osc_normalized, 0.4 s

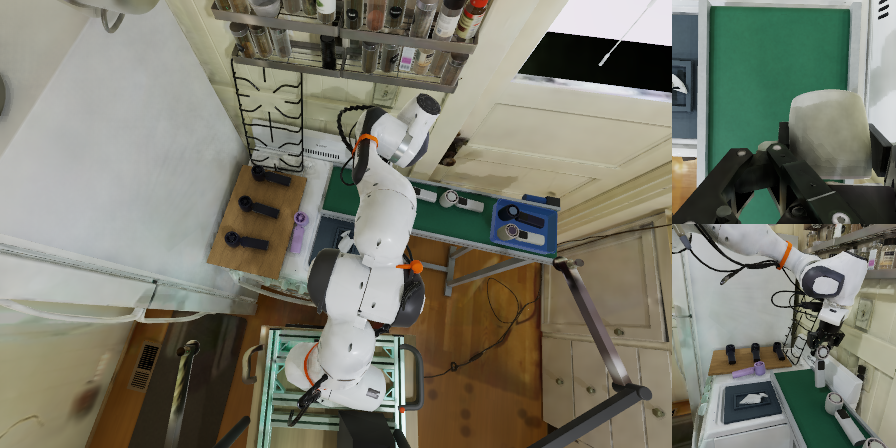R 653 -95 232, 3 29 -96, 99 -15 -2, 56. Camera 132 -7 1152, 31 3 -95, 6 -100 -1

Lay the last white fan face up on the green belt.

[0.020, 0.107, -0.108, -0.438, 0.077, 0.006, 0.64]
